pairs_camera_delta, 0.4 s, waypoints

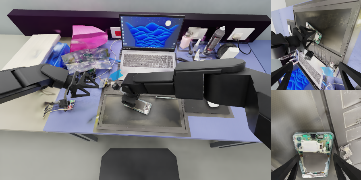R -9 58 645, 7 52 85, 41 -79 45, 64. L -193 1 529, 76 33 56, -65 38 66, 89. Base. Camera 617, 0 -50 -86

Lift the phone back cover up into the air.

R: position x=+13 y=-20 z=-16 rotation rx=+0.2 ry=-0.4 rz=-0.1 grip=+4 | L: position x=+0 y=+0 z=+0 grip=+1 | base forward=+0 left=+0 turn_left=+0.0
